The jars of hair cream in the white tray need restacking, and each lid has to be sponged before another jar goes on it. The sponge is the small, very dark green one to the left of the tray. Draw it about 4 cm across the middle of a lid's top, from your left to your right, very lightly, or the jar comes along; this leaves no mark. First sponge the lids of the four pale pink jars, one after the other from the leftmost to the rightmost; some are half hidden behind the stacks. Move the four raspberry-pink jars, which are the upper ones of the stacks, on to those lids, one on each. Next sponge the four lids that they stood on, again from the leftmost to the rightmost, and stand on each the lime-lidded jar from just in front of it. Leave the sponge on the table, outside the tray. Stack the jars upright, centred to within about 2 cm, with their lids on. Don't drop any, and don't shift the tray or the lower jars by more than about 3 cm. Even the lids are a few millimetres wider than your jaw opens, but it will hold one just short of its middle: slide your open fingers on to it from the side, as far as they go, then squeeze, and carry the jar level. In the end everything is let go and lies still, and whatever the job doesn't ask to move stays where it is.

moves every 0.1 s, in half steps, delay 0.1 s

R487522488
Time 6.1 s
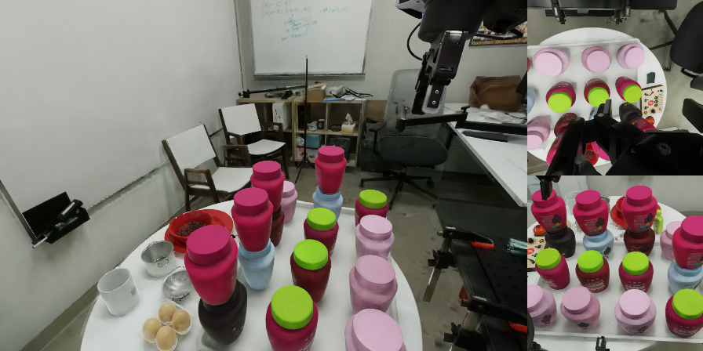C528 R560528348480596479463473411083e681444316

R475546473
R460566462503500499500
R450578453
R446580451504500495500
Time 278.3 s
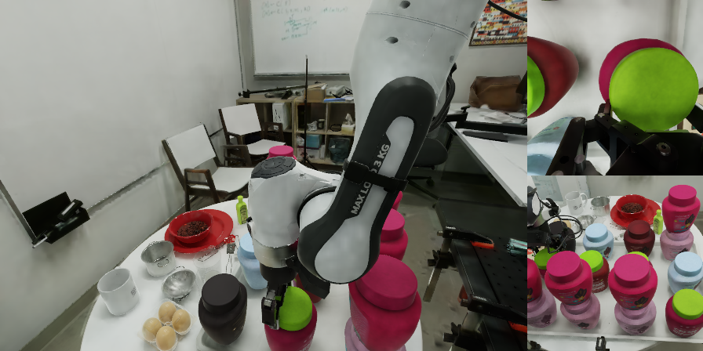C528 R499625335500600500462500407080e569471327

R502502501501500498460
R502502501499500497460
R502502501499500497460
hold
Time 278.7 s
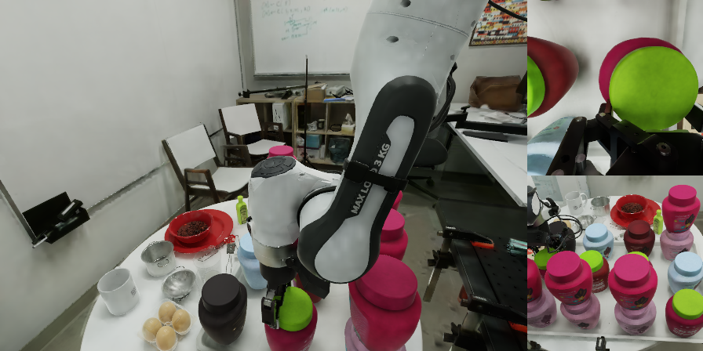C528 R499625335500600500462500408080e569471327

hold
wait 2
R500502500
R500500500
R500498500
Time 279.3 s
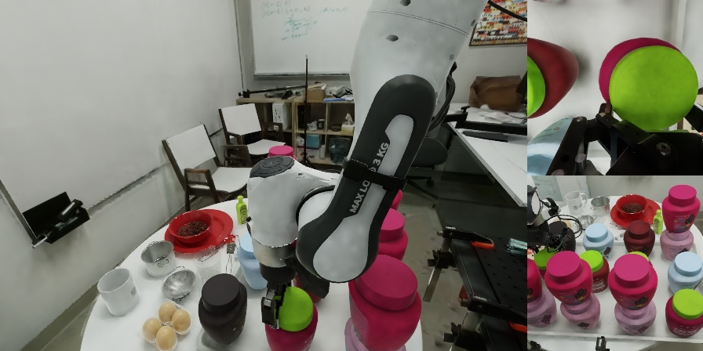C528 R499625335501600500462500408080e569471327

R500496500
R500492500
R499488502
R499484502
R499480502
R497480501
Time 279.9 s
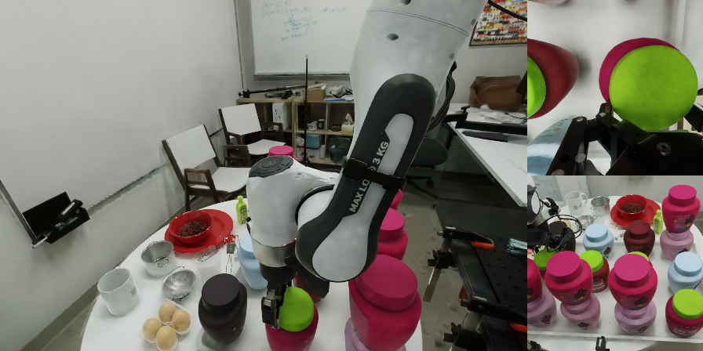C528 R499625335502600500462500408080e569471327

R497480501
R495480503
R495480503
R495480503
R495482503
R495482503
R495482503
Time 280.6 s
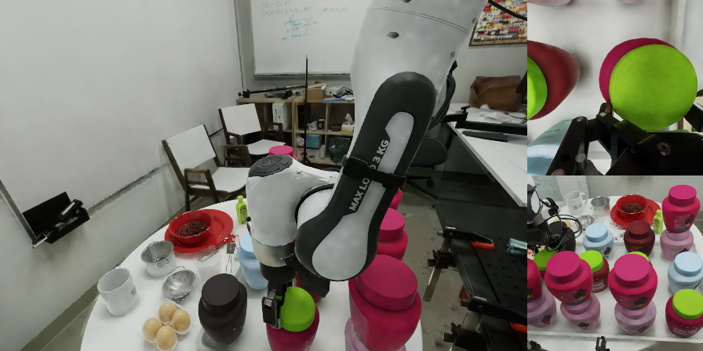C528 R500625335502600500462501408079e569470327

R493484502
R491486501
R491490501
R492494499501498503460
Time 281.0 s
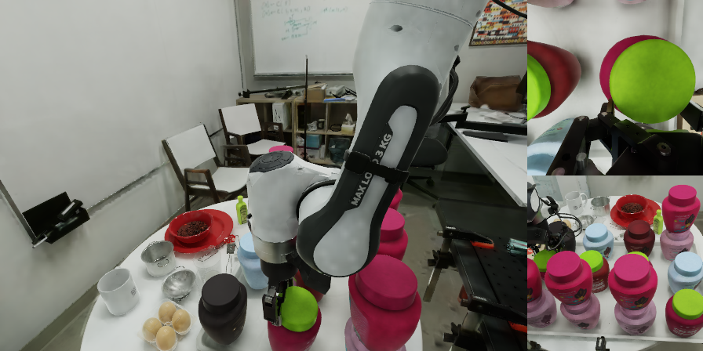C528 R500623335502600500461500408077e570469327

R494498500501498503460
R496500501501498503460
R496500501
hold
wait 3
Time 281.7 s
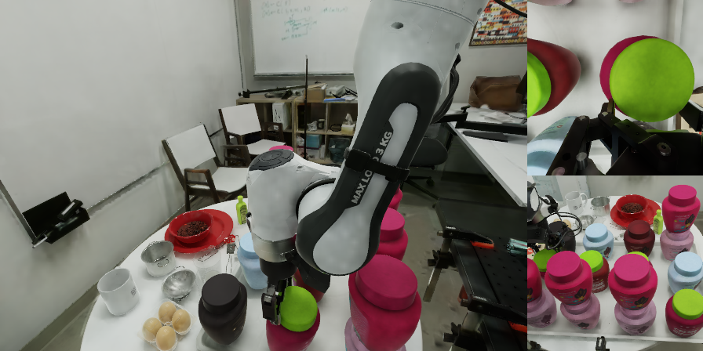C528 R499623335501600500462500408076e570469327

hold
hold
hold
hold
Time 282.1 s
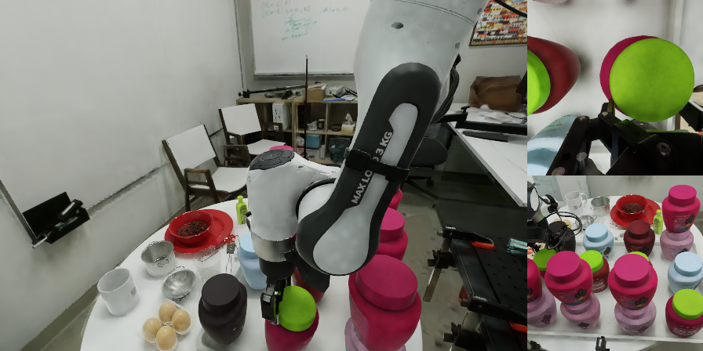C528 R499623335500600500463500407076e570469327

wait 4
R500494500
R500488500
R500476500
R502462501
R502446501
R504432501
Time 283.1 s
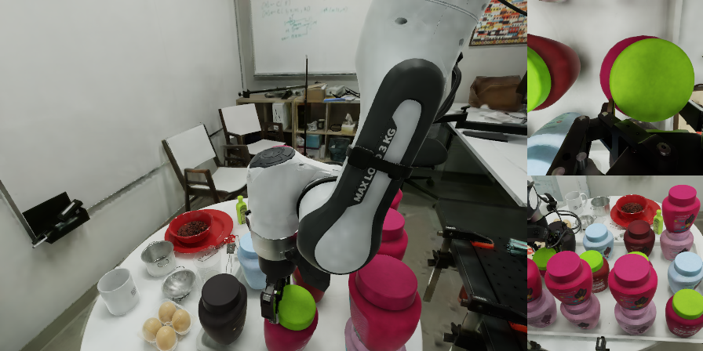C528 R498619335499600500463500407076e572466326

R508418501
R511406499
R513400500
R513398498499502496490
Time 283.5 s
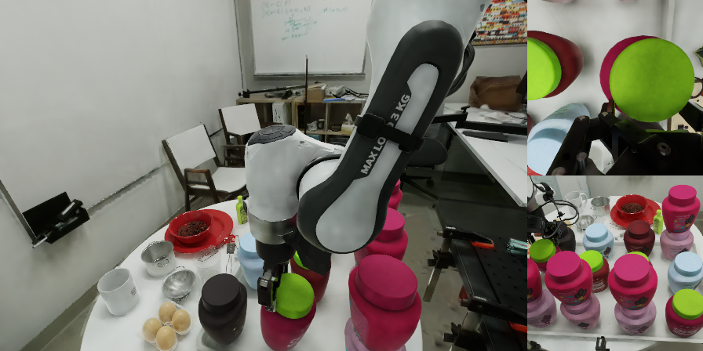C528 R497609335498600500463500407076e577460326

R513398498499504496490
R513400498499504496490
R513400498499504496490
R513400500499504496490
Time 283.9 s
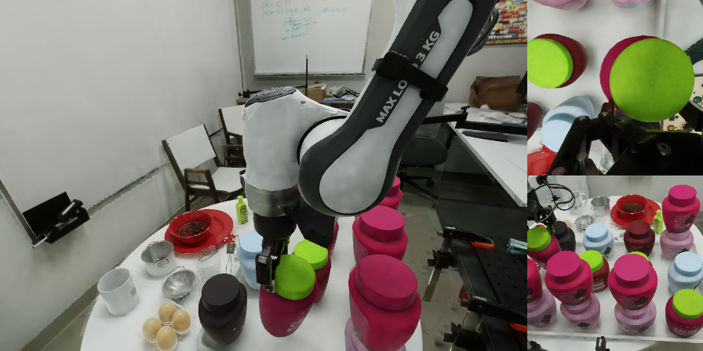C528 R498594335498600500464499407076e585452326

R511408499499504496490
R508414501499504496490
R506426500499504496490
R504438499499504496490
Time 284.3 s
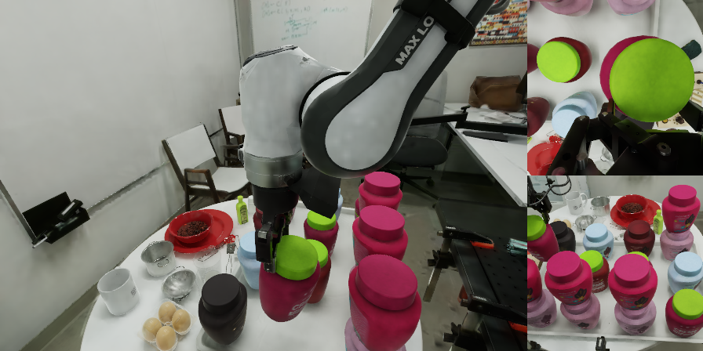C528 R498583335499600499464499407076e591447326

R504456499501506496490
R503472499501506496490
R503484499501504496490
R500490500501504496490
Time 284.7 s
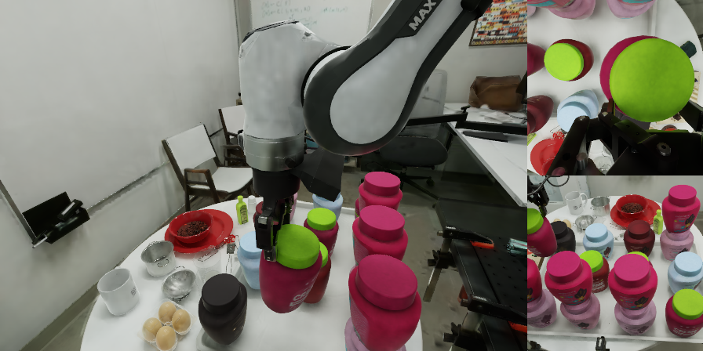C528 R499580335499600500464499407076e594445326

R498490499
R496488501
R494488500
R494488500
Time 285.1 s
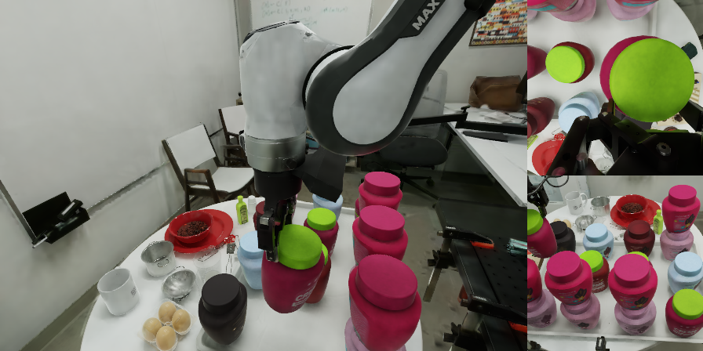C528 R500580335500600500463500407076e594445326

R491492501
R494496500
R496502501
R498504499
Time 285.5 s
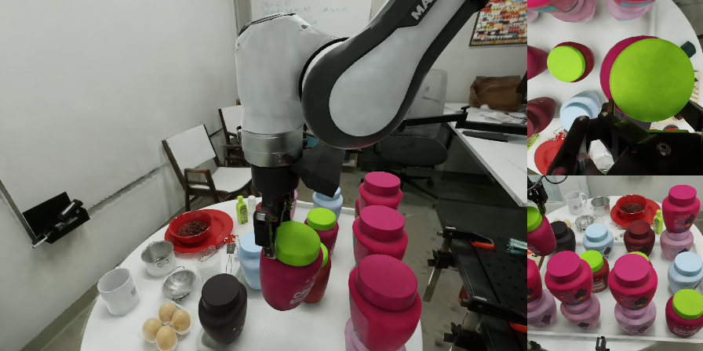C528 R499578335500600500462500408076e595445326

R500506500
R500506500
R500506500
R500506500
R500506500
R500506500
R498504499
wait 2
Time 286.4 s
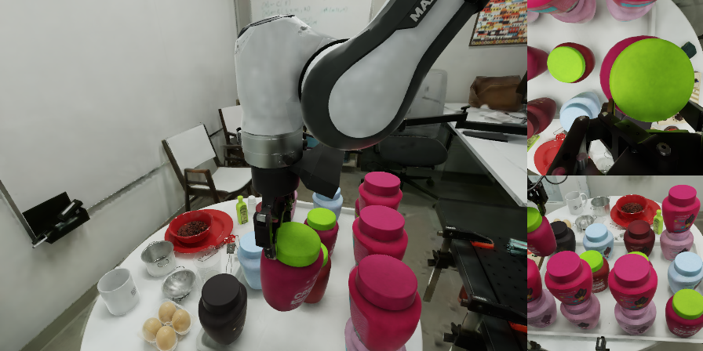C528 R499579335501600500462500407076e594445326

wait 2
R486500504
R475500507
R458500514
R446502518
R431504524
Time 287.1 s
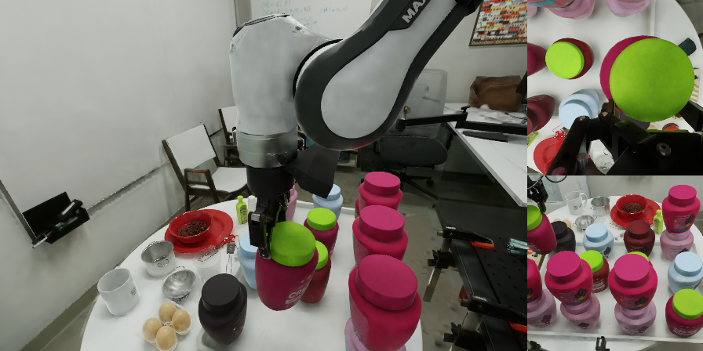C528 R495578336499600501462500408076e592447326

R422504528
R412506531
R408506532
R404508532
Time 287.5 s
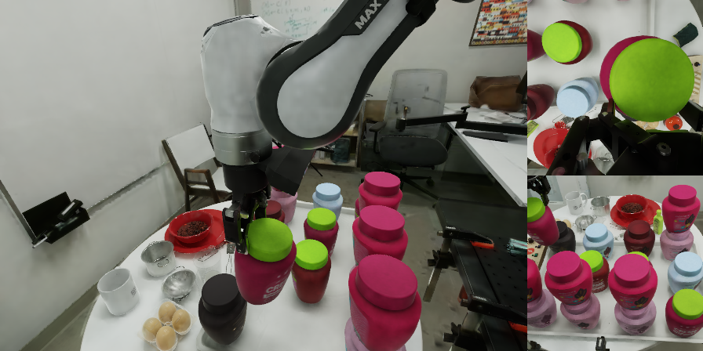C528 R484578339499600502461501408076e586452326

R402508532495498496490
R405510528495496496490
R412512525494496498490
R429514519494496498490
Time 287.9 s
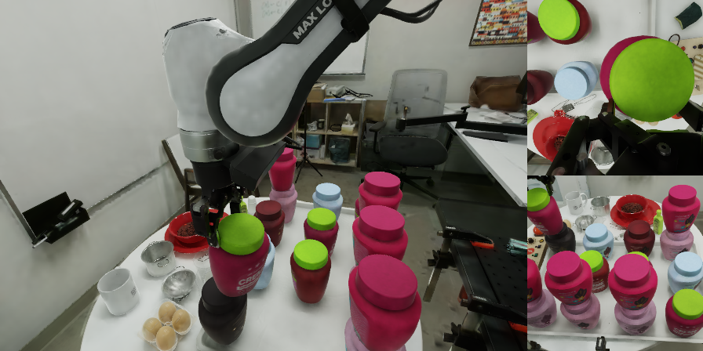C528 R472577344500600503460503408076e578459327

R443522513492496498490
R456526507492496498490
R465528506492496498490
R472524502490496497490
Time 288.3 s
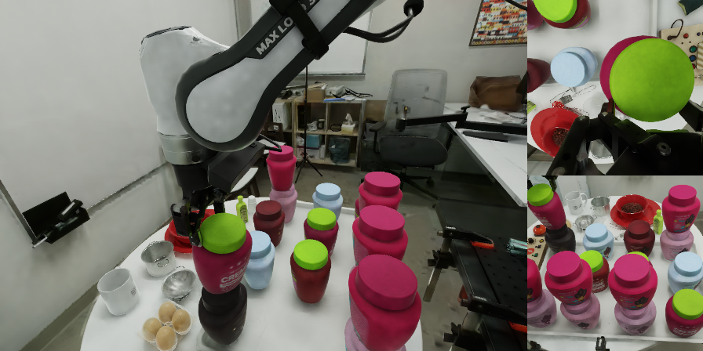C528 R464580346500600504461504408076e573466328

R481524500490496499490
R485522500490496499490
R490522497490496499490
R491522495490496499490
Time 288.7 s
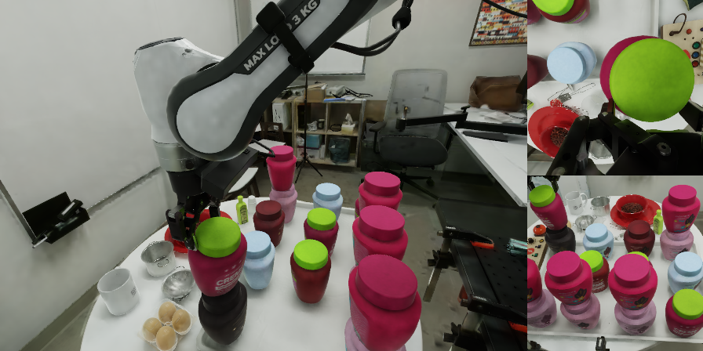C528 R463583347500600504461504408076e571469329

R494520494490496499490
R494520494490498499490
R495516494489498501490
R495512494489498501490
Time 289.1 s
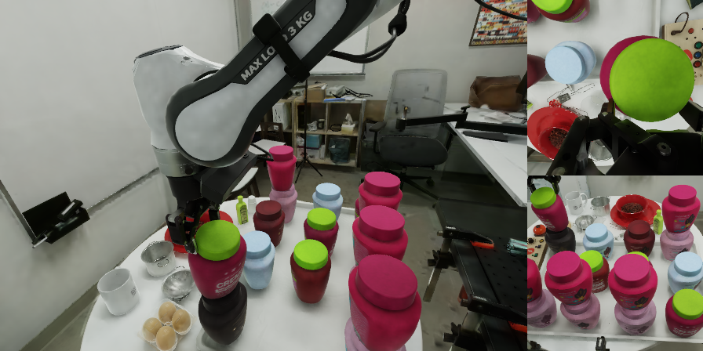C528 R463585347501600504461504408076e570470329

R495508494489498501490
R495506494489498501490
R495506494489498501490
R495506494489496501490
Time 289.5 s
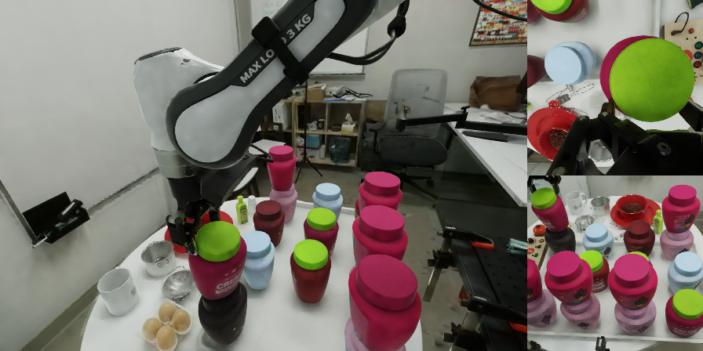C528 R462585347501600503461503408076e570470329

R497506495492496499490
R497504497
hold
hold
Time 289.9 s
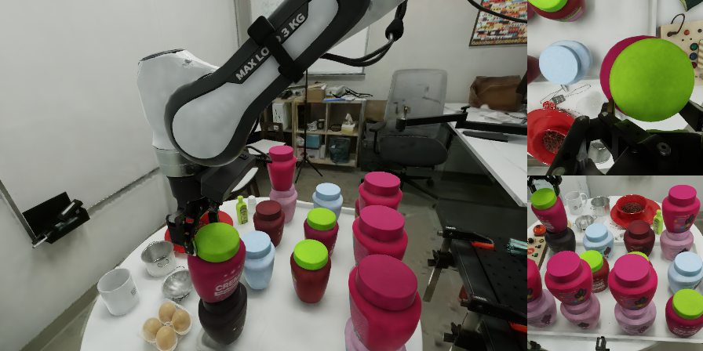C528 R462585347500600500462500407076e569471330

R501500496
R501502496
hold
hold
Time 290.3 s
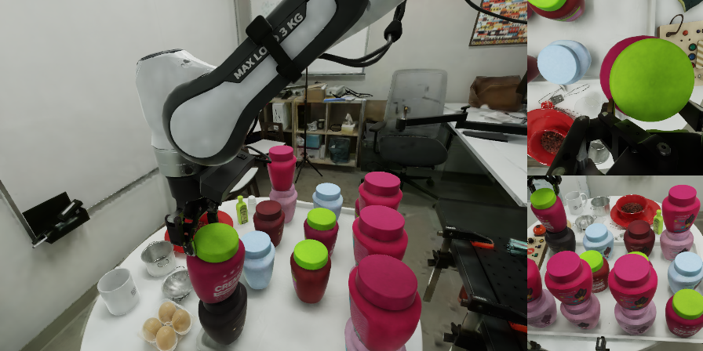C528 R462586346501600500463500407076e569471330

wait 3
R502500501500502500514
R502500501500502500507
R502500501500502500507
R506504500
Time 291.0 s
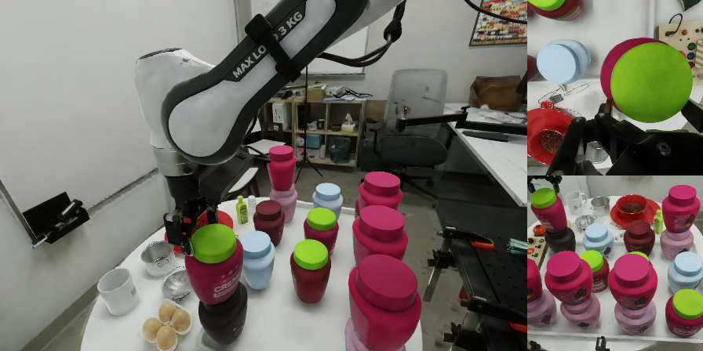C528 R460584346499600500462499407083e569471330

R516514501
R517518499
R516518501
R516518501
R516518501
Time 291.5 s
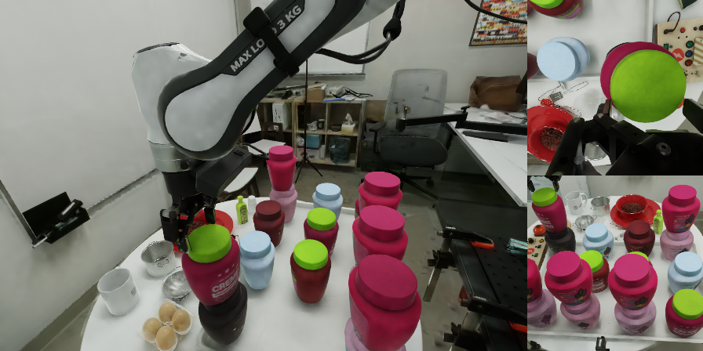C528 R460583346499600499462499407083e569471330

R515516500
R512514502
R497508503
R482498505
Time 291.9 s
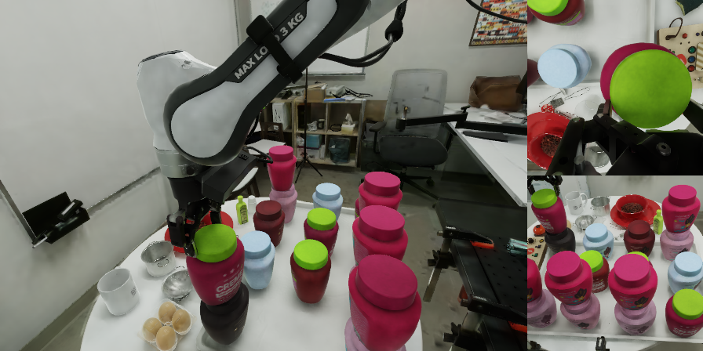C528 R464587346502600499462500408083e569471330

R472494508
R468494509
R463494511
R458494512
R456494513
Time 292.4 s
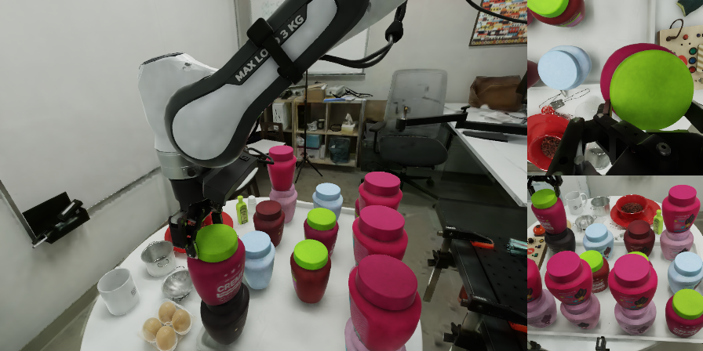C528 R463587346502600499462500408083e569472330

R455494515
R455494515
R457492516
R457492516
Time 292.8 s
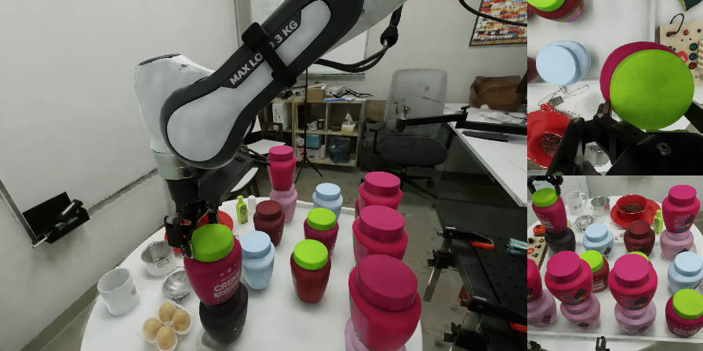C528 R461587347501600499462500408083e568473331

R459492516
R459492516
R457490516
R460490514
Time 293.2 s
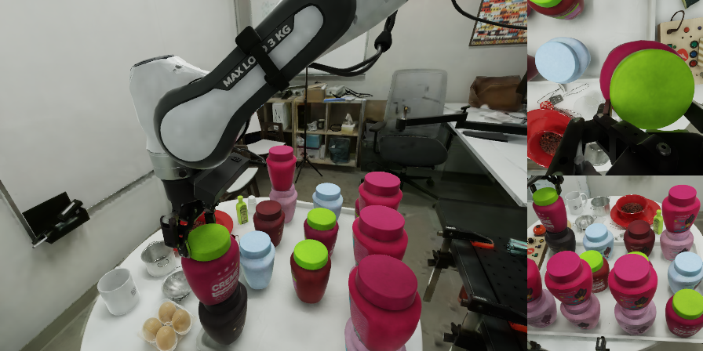C528 R459587347502600499462500408083e567475331

R464490516
R467490512
R467488511
R469488511
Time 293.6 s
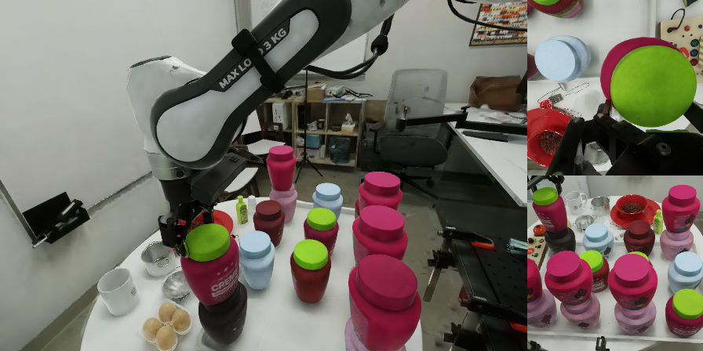C528 R458587348502600499462500408083e566477331

R469488511
R469488511
R472486510
R477486505
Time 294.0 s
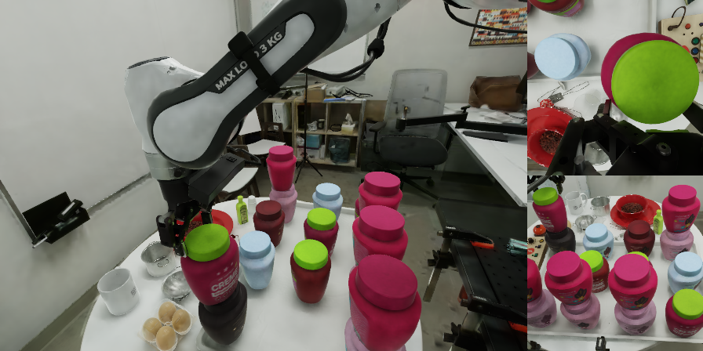C528 R456588349502600499461500408083e565478332

R485488501
R492490498
R497496495
R502498494
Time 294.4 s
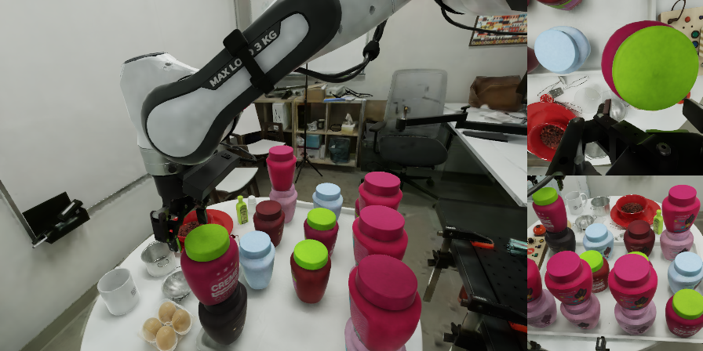C528 R454586350500600500461500408083e565479332

R504500495
R504502495
R504502495
R503502497
hold
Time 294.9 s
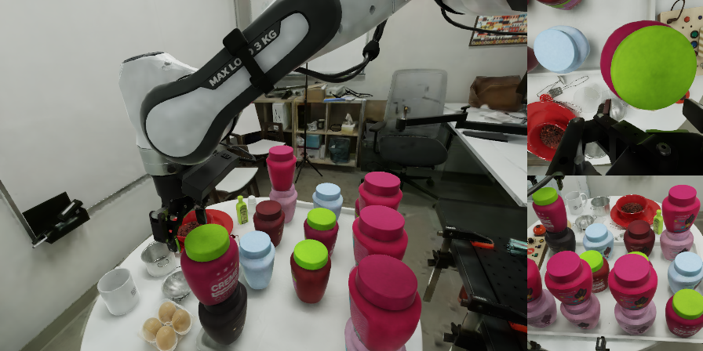C528 R454586349501600500462500408083e565479332

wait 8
R499486502
R497476503
R497448503
R497422501
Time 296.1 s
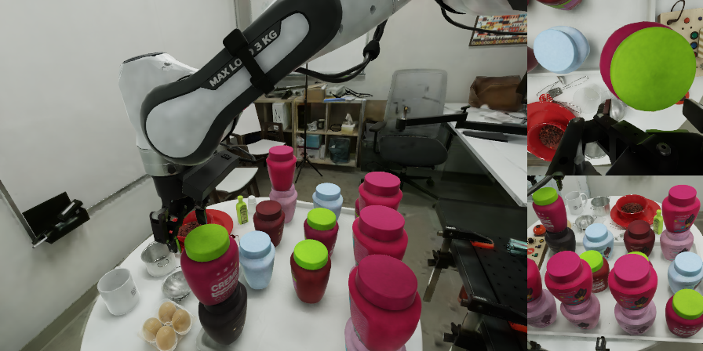C528 R454585349500600500462500408083e566478332

R529422507500486500500
R558434514501472498500
R589454518501462498500
R608468522501458498500
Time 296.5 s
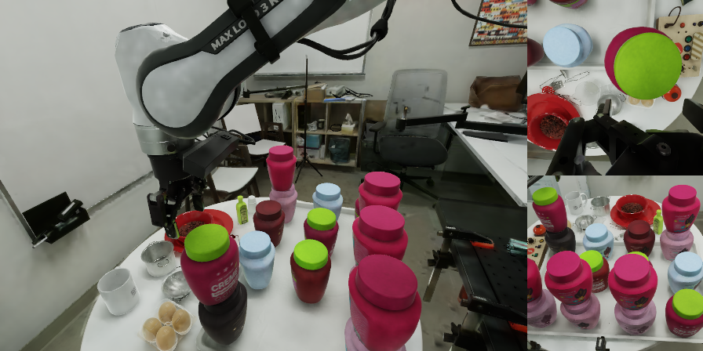C528 R458576350500600499472499404083e569471332

R614480517502456501500
R618488510501456503500
R613508502501454503500
R608526499501454503500
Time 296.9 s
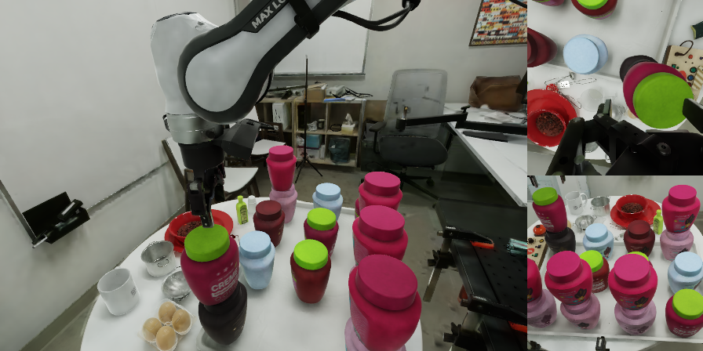C528 R472575353502600499493500400083e577461333

R596544501501454503500
R586556506501454504500
R578562512501454504500
R572562517501454504500
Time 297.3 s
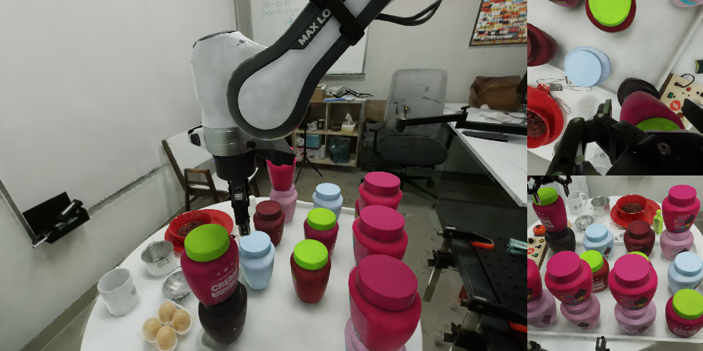C528 R485584354502600499516499401083e582456335

R570560518501454504500
R565558519501454504500
R563558518501454504500
R561560519501454504500
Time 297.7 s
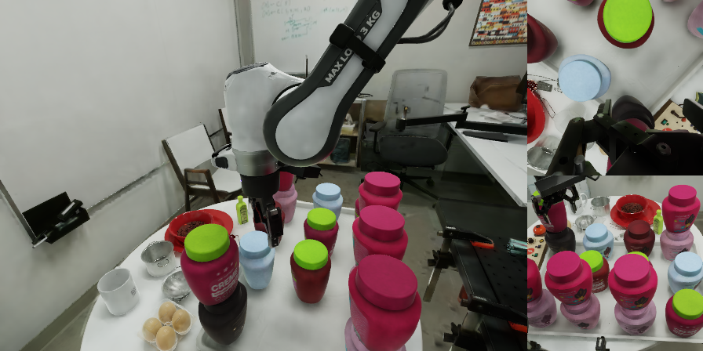C528 R496595356503600500538499408083e583455337

R557562518500454506500
R551560518500458506500
R534548513500468506500
R525542512501476504500
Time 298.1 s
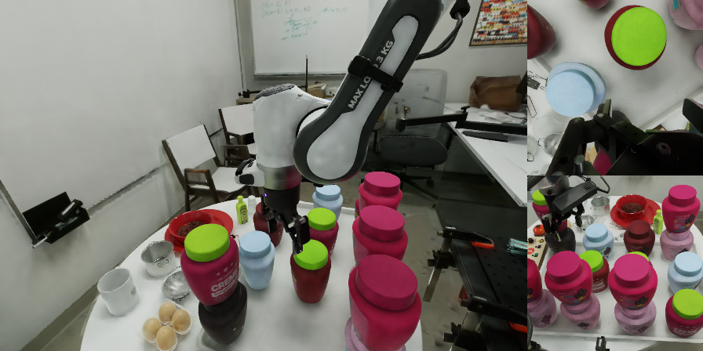C528 R506603359502600500557498418083e583456340

R516536509501482504500
R512532508501484504500
R508530507501488504500
R506526508500490506500
